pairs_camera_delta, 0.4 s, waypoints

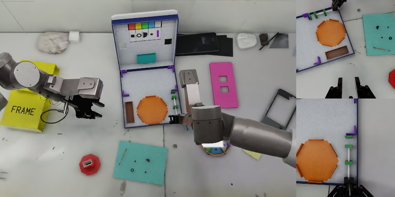R 97 62 870, -17 1 99, 98 -5 17, 2. L -150 35 808, 57 37 73, -17 93 -34, 26. Camera 863, 1 -34 -94

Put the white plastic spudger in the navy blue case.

R: position x=-1 y=-11 z=+3 rotation rx=+0.2 ry=+2.0 rz=-0.6 grip=-2 | L: position x=+0 y=+0 z=+1 rotation rx=+0.1 ry=-0.1 rz=+0.0 grip=-1
